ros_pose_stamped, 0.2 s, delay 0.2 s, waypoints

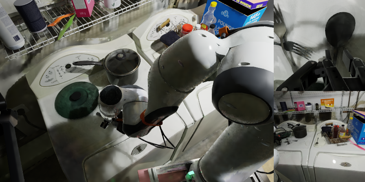R 308 392 20, 26 12 -96, -79 59 -14, 25. Camera -106 316 805, 58 -9 -81, -17 -99 -2
pose: {position: {x: 0.3080, y: 0.3917, z: 0.0201}, orientation: {x: -0.450, y: 0.881, z: -0.005, w: 0.143}}
gripper: {position: 0.0248}

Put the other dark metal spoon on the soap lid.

pose: {position: {x: 0.3103, y: 0.3932, z: 0.0173}, orientation: {x: -0.449, y: 0.882, z: -0.002, w: 0.145}}
gripper: {position: 0.0253}
